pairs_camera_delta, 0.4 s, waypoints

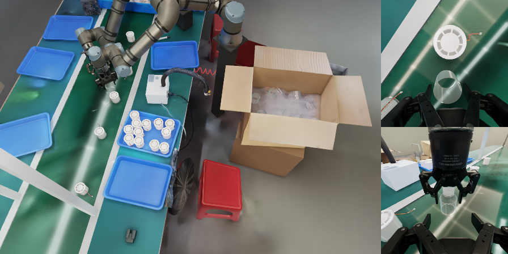R -571 -340 1752, 45 89 8, -86 45 -24, 87. L -531 -269 1748, 0 47 89, -86 46 -24, 70. Camera 1466, 0 -47 -88

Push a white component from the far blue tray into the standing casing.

R: position x=+0 y=+0 z=+1 rotation rx=+0.2 ry=+0.0 rz=+0.2 | L: position x=+30 y=-11 z=-85 rotation rx=+0.0 ry=+0.0 rz=-0.1 grip=-1
